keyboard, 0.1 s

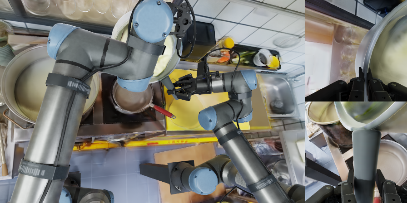R 308 700 283, -73 68 4, 32 29 90, 35. L 160 492 452, 23 70 68, 9 68 -73, 4. Camera 1036, 30 91 29, 95 -31 0

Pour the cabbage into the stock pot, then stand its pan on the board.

R> a6 w1 x35 L> a4 r2 i1 x4
